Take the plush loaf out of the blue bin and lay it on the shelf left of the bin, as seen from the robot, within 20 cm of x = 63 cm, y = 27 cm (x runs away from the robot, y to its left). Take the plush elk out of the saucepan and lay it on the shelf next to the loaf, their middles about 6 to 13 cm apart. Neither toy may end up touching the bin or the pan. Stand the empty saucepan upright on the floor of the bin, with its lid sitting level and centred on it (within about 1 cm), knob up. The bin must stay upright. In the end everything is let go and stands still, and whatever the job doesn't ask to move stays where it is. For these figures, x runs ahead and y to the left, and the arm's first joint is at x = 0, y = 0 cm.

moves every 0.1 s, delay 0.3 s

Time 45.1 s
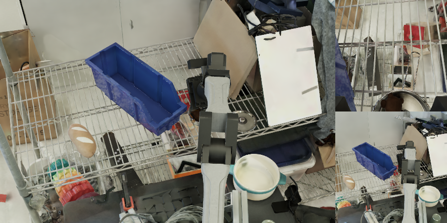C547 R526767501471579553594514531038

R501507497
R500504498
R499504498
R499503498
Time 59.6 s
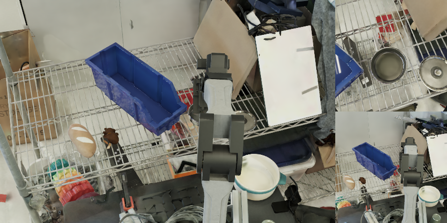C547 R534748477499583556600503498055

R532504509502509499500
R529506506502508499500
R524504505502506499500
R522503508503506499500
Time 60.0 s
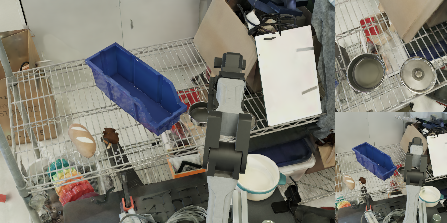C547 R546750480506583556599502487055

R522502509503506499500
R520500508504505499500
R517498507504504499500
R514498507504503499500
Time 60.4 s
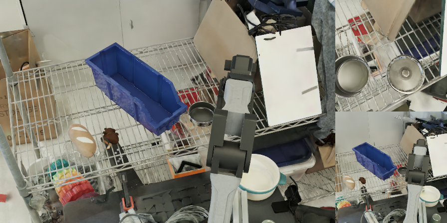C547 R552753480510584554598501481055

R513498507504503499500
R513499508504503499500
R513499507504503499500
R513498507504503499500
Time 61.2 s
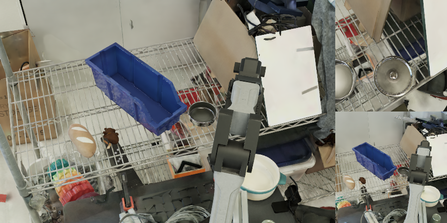C547 R559756480513584553597500476055

R505495507504501499500
R505495507504501499500
R505495506503501500500
R504496504
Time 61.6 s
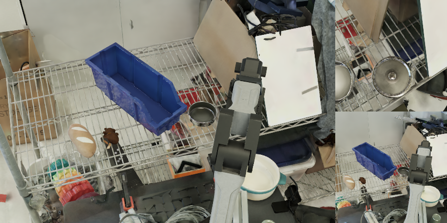C547 R559756481513584553597500475055

R502498502
hold
R498501499
R498502498
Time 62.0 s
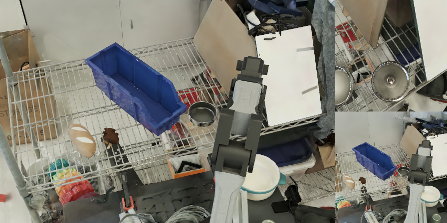C547 R561755482515582556597500474055

R498502498
R498502498
R498502498
R498502498
R499502498
R499502498
R499501498
R499508504498500500474
R499514510496499501474
R501522521496499501487
R502523525497499501508
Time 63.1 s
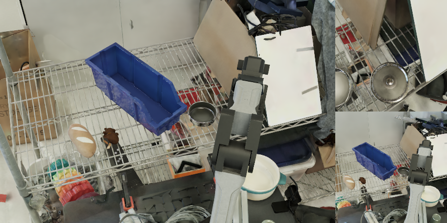C547 R561755483515582556597500474048

R501517518
R501513512
R500509511
R501508513
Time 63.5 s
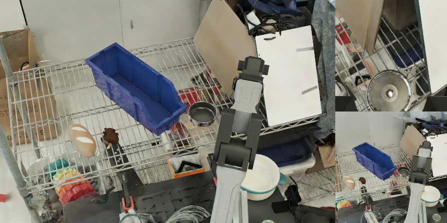C547 R563762489514583554597500474029

R500508510
R499509506
R498507505
R499505506
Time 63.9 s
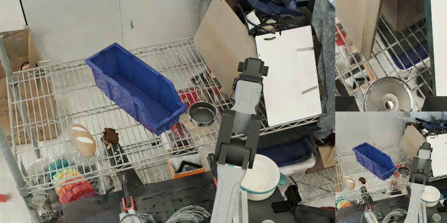C547 R564767493514583553597500474028

R499503506
R499503506
R499504506
R499503506
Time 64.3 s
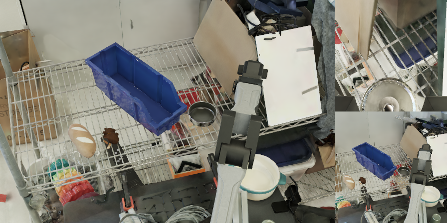C547 R564771493514584552597500474028

R499501507
R499501506
R498501505
R498501505
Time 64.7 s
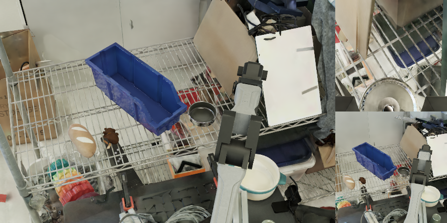C547 R564772493514585552597500474028

R498500504
R498500504
R498500503
R499499502
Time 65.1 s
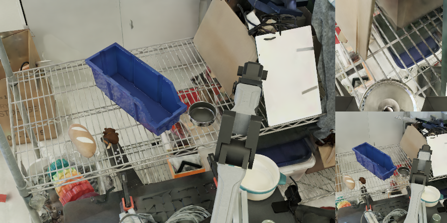C547 R564772493514584552597500474028

hold
hold
hold
hold
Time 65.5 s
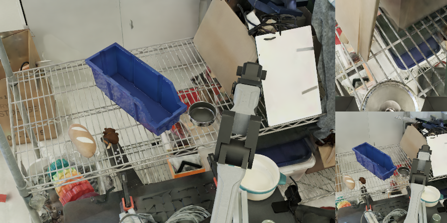C547 R564772494514584553597500474028

R500499500500500500472
R500499501500500500472
R501499500500500500484
R501499500500500499486
R501499500499500499486
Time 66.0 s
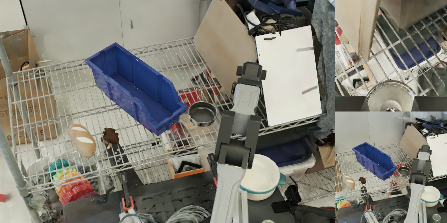C547 R564772494513584553597501474015

R501499500499500500486
R500499499
R499501497
R499493492497500500490
R499485489496500501490
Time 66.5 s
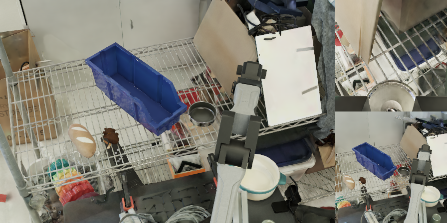C547 R564772495514583554597501474014

R496471493498498500490
R493457497501497499490
R481456494504493499490
R469456490506489498490
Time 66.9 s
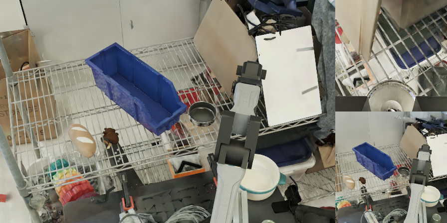C547 R563771494513585552597501475014

R468458490507489498490
R464464496508487499490
R463472499508487499490
R463482493505488499490
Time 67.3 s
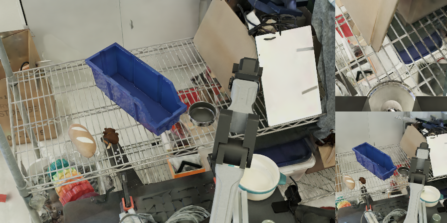C547 R558766489510586549598500479014

R470486493504490500490
R473485500505491500490
R477483505506492500490
R479482507506492499490
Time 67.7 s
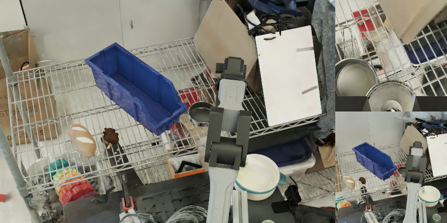C547 R546763486504586551600501490014

R482482505506493499490
R484483504505494500490
R487483505505495500490
R490483506505496500490
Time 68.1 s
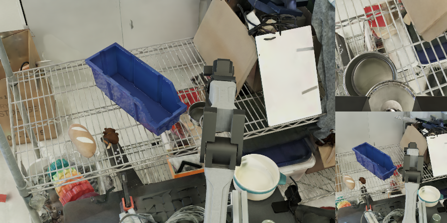C547 R538764486500586550600501497014

R491483507506496500490
R490484508505496500490
R490485509505496500490
R491485509505496500490
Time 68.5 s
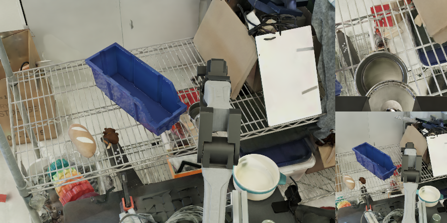C547 R535764486499586550600501501014

R494485508505496500490
R496487507505497500490
R498488506504498500490
R498488506504498500490
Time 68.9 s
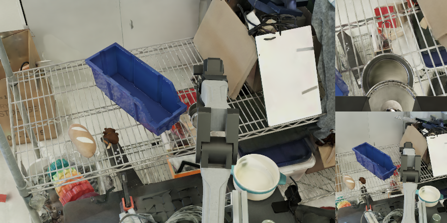C547 R532763487497586551600501503014

R498488506504498500490
R498488506504498500490
R499488506504498500490
R499488506504499500490
R499489505504499500490
R500490504503500500490
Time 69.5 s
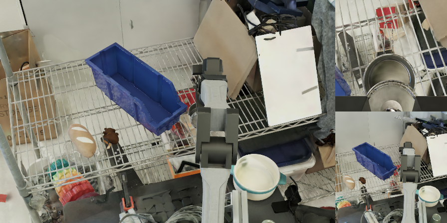C547 R532763487497586551600501504014

R500492502
R500493501
R500495501
R500498500
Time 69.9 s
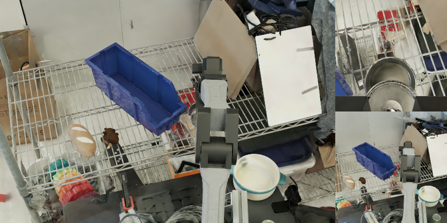C547 R531762488496585553600501505014

hold
R500502499
R500502499
hold
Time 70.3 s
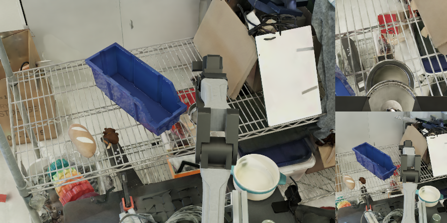C547 R531760489496584555600501505014

R500502499
R500502499
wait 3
R500503505
R499504512498499500490
R498506518
R497517517496499500490
R497531506492499500490
R497538497489499500490
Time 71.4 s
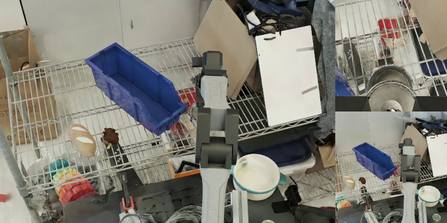C547 R531755493496581558600500506014

R499538495490500500490
R500533496492500500490
R500530498493500500490
R500527500494500500490
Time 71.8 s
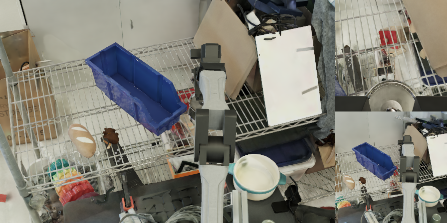C547 R530755499496580560600500507014

R500529498494500500490
R500532495493500500490
R500532494493500500490
R500531494493500500490
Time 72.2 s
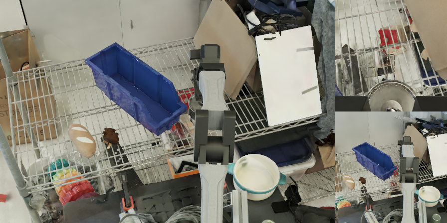C547 R530757501496580559600500507014

R500528494493500500490
R500526494494500500490
R500524494494500500490
R500525494494500500490
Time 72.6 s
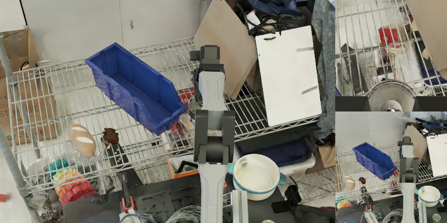C547 R530759501496581559600500507014

R500523494495500500490
R500517494496500500490
R500507496
R500502497
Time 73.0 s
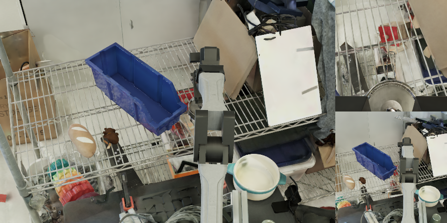C547 R530762501496582557600501507014

R500502497
R500502497
R500501498
hold
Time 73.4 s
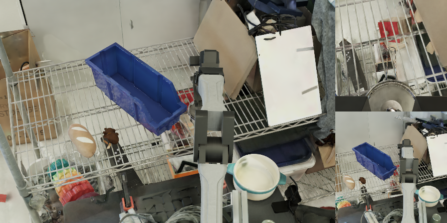C547 R530765500496583555600501507014

hold
hold
hold
hold
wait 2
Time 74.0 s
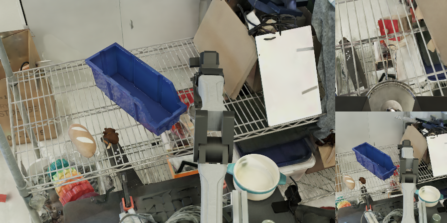C547 R530765499495584554600501507014

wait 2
R500498500500500500518
R500499500500500500518
R500498500500500500517
R501498501
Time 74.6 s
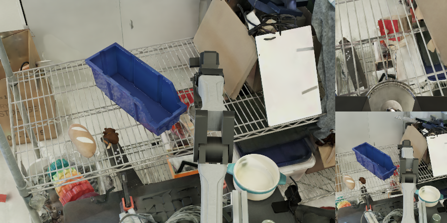C547 R530765499495584555600501507014

R500497501
R500497501
R500497501
R500497501
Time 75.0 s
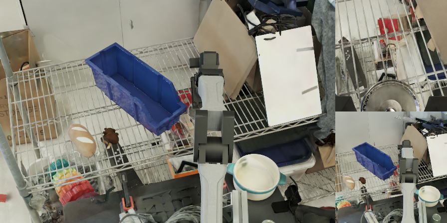C547 R530766499496584554600501507031

R500491498499500500500
R500484495497500500500
R500473504502500501500
R499467515507500501500
R499473527514500501500
R498478536518500501500
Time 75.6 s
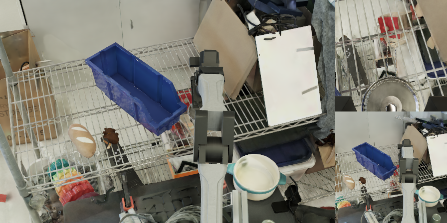C547 R530763498496585553600501507031

R498489529514500501500
R497491532517500502500
R496495535518500502500
R496501534518500502500
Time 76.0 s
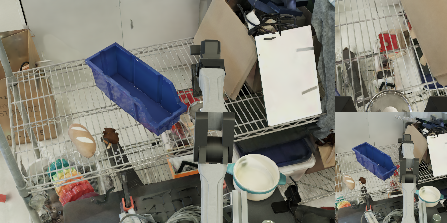C547 R531754505496578562600500507031

R496499534518500502500
R496506530516500502500
R496514526513500503500
R496522519509500502500
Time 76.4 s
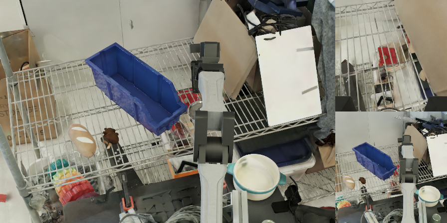C547 R530755511496570571600499507031

R497527513505500502500
R497530509502500502500
R497534505
R497534503
